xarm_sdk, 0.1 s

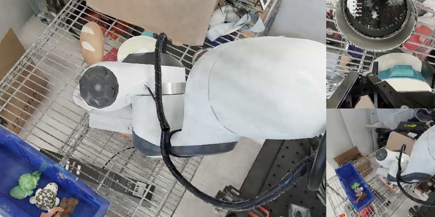R 683 34 49, 19 -47 -86, 92 40 -2, 68. Camera 378 373 866, 23 -35 -91, -83 -55 0
arm.set_servo_cartesian([683.2, 34.2, 49.4, -178.8, 30.6, 114.0])
arm.set_gripper_position(652)

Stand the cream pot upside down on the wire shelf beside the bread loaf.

arm.set_servo_cartesian([687.7, 38.2, 43.5, -179.5, 29.7, 112.1])
arm.set_gripper_position(649)
